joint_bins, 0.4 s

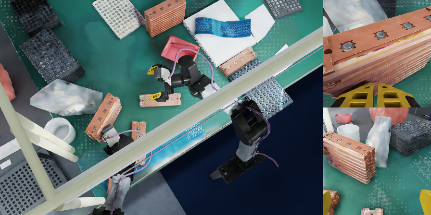R joints 6 105 70 8 -52 -25, 463 -132 198, 47 84 -28, 88 -47 6, 92. L joints -39 99 49 16 -39 -21, 403 119 116, 90 8 -43, 8 -100 -1, 0. Camera 58 72 1349, 25 -16 -96, -53 -85 0

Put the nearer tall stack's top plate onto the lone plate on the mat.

143 178 205 84 109 101 255 128 128 128 128 128 128 0
